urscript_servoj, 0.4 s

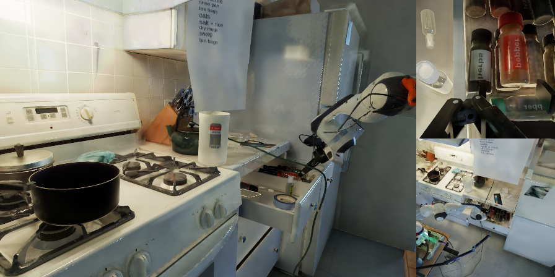R joints -55 63 0 -67 52 147 87, 538 -655 -85, 60 -9 -80, -4 -100 8, 63. Camera 248 643 317, 54 -82 -20, -83 -56 5
servoj([-0.9546, 1.1011, 0.0082, -1.1642, 0.9059, 2.5693, 1.5136])
rq_move(74)

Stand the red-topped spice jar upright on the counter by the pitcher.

servoj([-0.9210, 1.3852, -0.0202, -0.7679, 0.8429, 2.5141, 1.6373])
rq_move(75)
